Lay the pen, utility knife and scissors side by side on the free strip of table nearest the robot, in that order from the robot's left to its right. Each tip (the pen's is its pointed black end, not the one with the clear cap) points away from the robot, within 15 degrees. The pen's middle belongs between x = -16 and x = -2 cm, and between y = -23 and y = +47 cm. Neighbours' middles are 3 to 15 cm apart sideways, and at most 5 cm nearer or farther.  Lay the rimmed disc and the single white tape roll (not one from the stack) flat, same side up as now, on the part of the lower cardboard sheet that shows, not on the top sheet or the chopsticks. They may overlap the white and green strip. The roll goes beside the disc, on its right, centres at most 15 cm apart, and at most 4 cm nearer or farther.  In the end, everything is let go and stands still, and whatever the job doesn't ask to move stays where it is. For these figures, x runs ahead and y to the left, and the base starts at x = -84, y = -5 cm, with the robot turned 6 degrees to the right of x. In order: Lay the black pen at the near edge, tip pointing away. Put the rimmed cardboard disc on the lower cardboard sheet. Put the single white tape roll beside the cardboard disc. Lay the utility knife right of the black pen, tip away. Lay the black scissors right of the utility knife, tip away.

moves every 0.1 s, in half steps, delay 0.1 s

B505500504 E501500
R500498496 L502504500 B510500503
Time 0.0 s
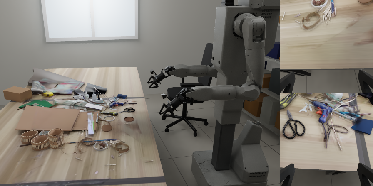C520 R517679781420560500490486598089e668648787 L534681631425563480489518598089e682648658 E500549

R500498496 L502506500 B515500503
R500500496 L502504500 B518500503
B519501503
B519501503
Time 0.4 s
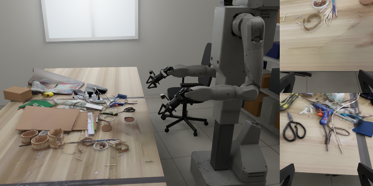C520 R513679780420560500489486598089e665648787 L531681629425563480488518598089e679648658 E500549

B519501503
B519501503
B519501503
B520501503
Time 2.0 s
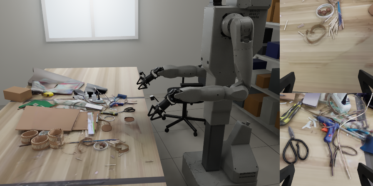C520 R492679773420560498487486598089e644648784 L514681623426563478486518597089e661648655 E500549

B519502503
B519502503
B519502503
B519502503
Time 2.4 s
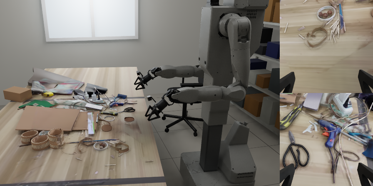C520 R487679771420560497486486598089e638648783 L510681621426563477485518597089e656648655 E500549

B520502503
B520502503
B520502503
B519502503
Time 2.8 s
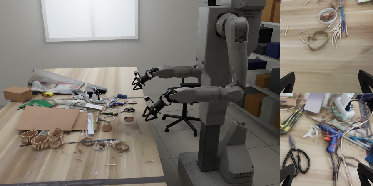C520 R482679769420560497485486598089e633648782 L505681619426563477485518597089e652648654 E500549

B519502503
B519502503
B519502503
B520502503
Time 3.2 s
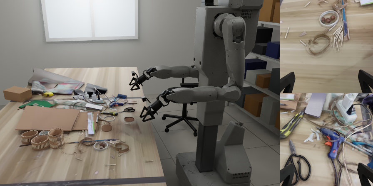C520 R477679767420560496485486598089e628648781 L501681617426563476484518597089e648648653 E500549

B520502503
B520502503
B520502503
B519502503
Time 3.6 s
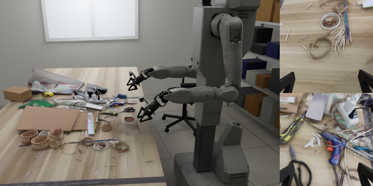C520 R471679765420560495484486598089e622648780 L497681615426563476483518597089e643648652 E500549

B519502503
B519502503
B519502503
B520502503
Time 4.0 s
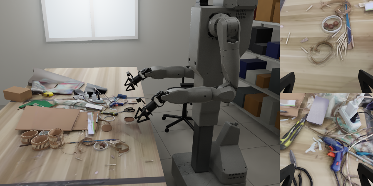C520 R466679763420560495483486598089e617648779 L493681614426563475483518597089e639648651 E500549

B520502503
B520502503
B520502503
B519502503
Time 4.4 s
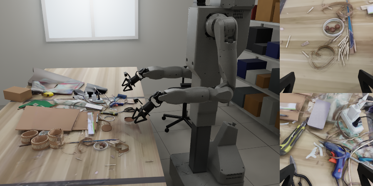C520 R461679761420560494483486598089e612648778 L488681612426563475482518597089e634648650 E500549

B519502503
B519502503
B519502503
B519502503
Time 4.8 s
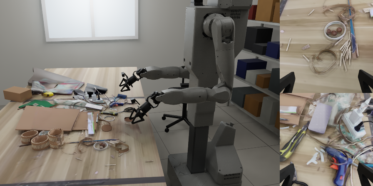C520 R456679759420560494482486597089e607648777 L484681610427563474482518597089e630648649 E500549

B520502503
B520502503
B520502503
B520502503
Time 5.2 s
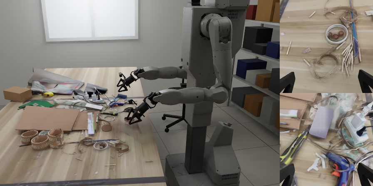C520 R451679757420560493482486597089e601648776 L480681608427563474481518597089e625648648 E500549

B519502503
B519502503
B519502503
B519501503
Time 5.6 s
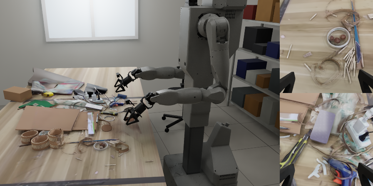C520 R446679755420560493481486597089e596648774 L476681606427563473480518596089e621648647 E500549

B520501503
B520502503
B520502503
B520502503
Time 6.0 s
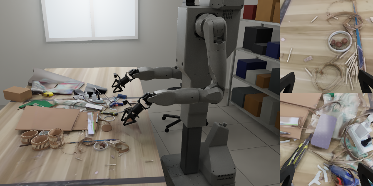C520 R441679753420560492480486597089e591648773 L472681604427563473480518596089e616648646 E500549

B519502503
B519502503
B519502503
B520502503
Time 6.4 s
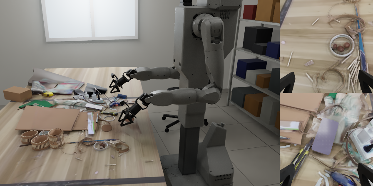C520 R436679750420560492480486597089e586648772 L468681602427563473479518596089e612648645 E500549

B520502503
B520502503
B520502503
B519502503
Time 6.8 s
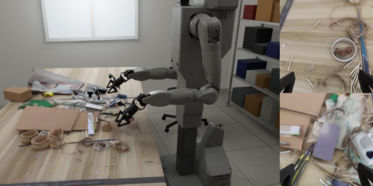C520 R430679748420560491479486597089e580648771 L464681600427563472478518596089e608648644 E500549

B519502503
B519502503
B520502503
B520502503
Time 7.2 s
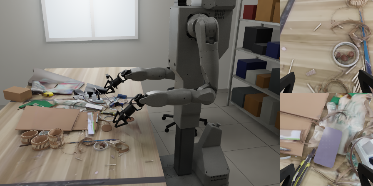C520 R426679746420560491479486597089e575648769 L460681598428563472478518596089e603648642 E500549

B520502503
B520502503
B519502503
B519502503
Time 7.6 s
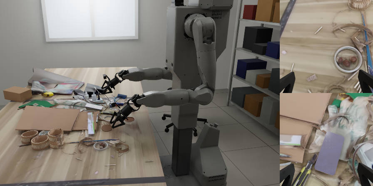C520 R420679743420560490478486597089e570648768 L455681595428563471477518596089e599648641 E500549

B519502503
B520502503
B520502503
B520501503
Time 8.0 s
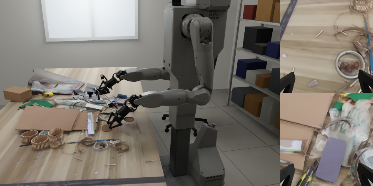C520 R415679741420560490477486596089e565648766 L451681593428563471477518596089e595648640 E500549

B520501503
B519501503
B519502503
B519502503
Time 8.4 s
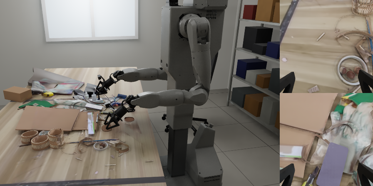C520 R410679739420560489477486596089e560648765 L447681591428563470476518595089e590648639 E500549

B520502503
B515502502
B510502502
B505501501
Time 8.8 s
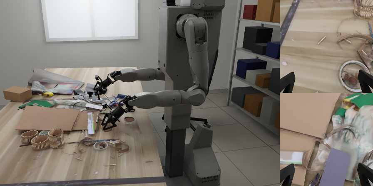C520 R406679737420560489476486596089e556648764 L444681589428563470476518595089e587648638 E500549

hold
hold
hold
R505504489501492494460
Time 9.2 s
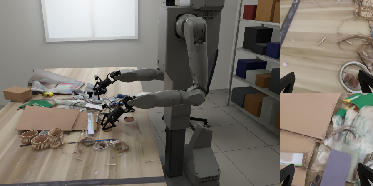C520 R406679736420560489476486596089e554648765 L443681589428563470475518595089e586648638 E500549

R510508478502486490460
R518514455507466479460
R523520442510452469477
R525520434520440464492
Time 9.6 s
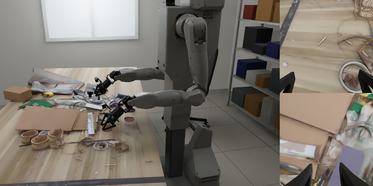C520 R411683725434570474455489588031e549646772 L443681589428563470475518595089e586648638 E500549

R525524436526434461500e361452615
R529526429535426459500e335420602
R532532422542418457500e310388579
R534536422552412460500e296382545
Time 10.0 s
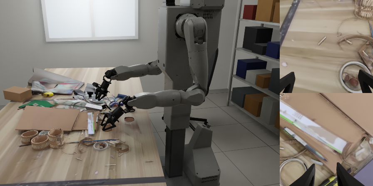C520 R417687711460585465425492565030e532639784 L444683589429563470475518595089e586647638 E500549

R535542420560406460500e278382513 L500490502
R536566425570400462500e272388481
R542586426578392462500e272388446
R531596452580396469500e291394430
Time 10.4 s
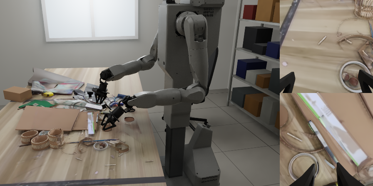C520 R422691699480593469408494539030e514630786 L444681589429563470476517595089e586644638 E500549

R516602479581398473500e308400418
R504594501573414480500e342416422
R491582518564430485500e374432428
R483558525550448490500e403444442
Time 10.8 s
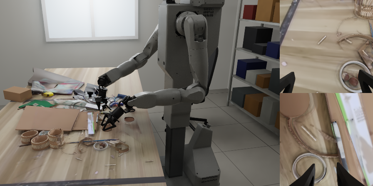C520 R426702693496599484400497509030e500624780 L444682589429563470475517595089e586644638 E500549

R477532527536466495500e432456460
R472506520521482499500e458470477
R474488504505496503500 L500496500
R488488499 L500496500
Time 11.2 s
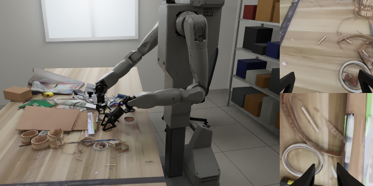C520 R424707695500600500400500494030e491620774 L444682589429563470475517595089e586644638 E500549

R498494501
L500496500
L500496500
hold
L500496500
L500496500
L500496500
L500496500
L500496500
L500496498
L500496500
L500496500
L500496500
L500494500
L500496500
hold
L500496500
L500496500
L500496500
L500496500
R489504501 L500496500
R478512505500498500500 L500496500
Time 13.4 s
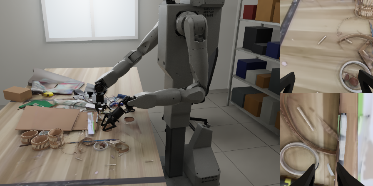C520 R423707696499600499400499493030e490619773 L444682589429563470475517595089e586644638 E500549

R463524509500496500500 L500496500
R454530509500494500500 L500496500
R467520502 L500496500
R485510494 L500496500
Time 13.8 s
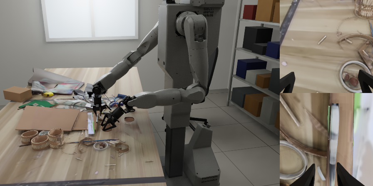C520 R417714699500600501401500490030e489620769 L444682589429563470475517595089e586644638 E500549

R496504493 L500496500
R498500491 L500496500
R497498497 L500496500
R496496499 L500496500
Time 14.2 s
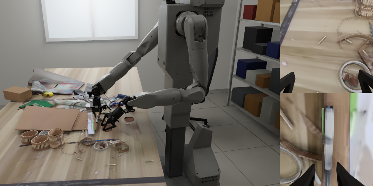C520 R417716698499600500401499489030e489620767 L444682589429563470475517595089e586644638 E500549

R497494497 L500496500
R497494497 L500496500
R497494497 L500496500
R499494498 L500496500
R499494498 L500494500
R498494500 L500496500
R498494500 L500496500
R498494500 L500496500
R498494500 L500496500
R500496500 L500496500
L500496500
L500496500
L500496500
L500496500
L500496500
L500496500
L500494500
L500496500
L500496500
L500496500
R500496500 L500496500
R500496500 L500496500
L500496500
R498502501500500500492 L500496500
R497506505500498498492 L500496500
R497504503500498498487 L500496500
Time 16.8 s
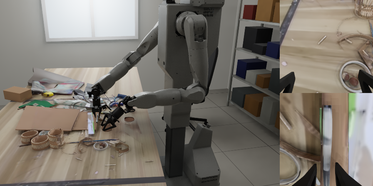C520 R416717698499600500401500489022e489620766 L444682589429563470475517595089e586644638 E500549

R498498500500500500491 L500496500
R499492498500500500491 L500496500
R499492496 L500496500
R499492498 L500496500
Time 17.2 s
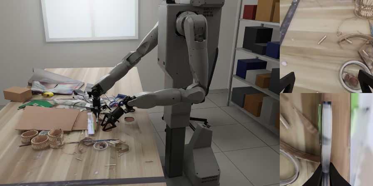C520 R416717699500600500401500489010e489620766 L444682589429563470475517595089e586644638 E500549

R499492498 L500496500
R498494500 L500496500
R498494500 L500496500
R500494500 L500496500
R500496500 L500496500
L500496500
L500496500
R500496500 L500496500
R500496500 L500496500
R500496500 L500496500
R500496500 L500496500
R500496500 L500496500
R500496500 L500496500
R500496500 L500496500
R500496500 L500496500
R500496500 L500496500
R500496500 L500496500
R500496500 L500496500
R500496500 L500496500
R500496500 L500496500
R500496500 L500496500
R500496500 L500496500
R500496500 L500496500
R500496500 L500496500
R500478500500498500491 L500496500
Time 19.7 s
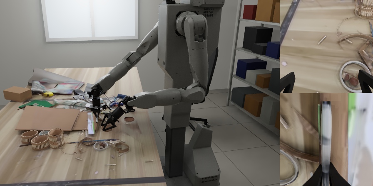C520 R416717699500600500401500489010e489619767 L444682589429563470475517595089e586644638 E500549

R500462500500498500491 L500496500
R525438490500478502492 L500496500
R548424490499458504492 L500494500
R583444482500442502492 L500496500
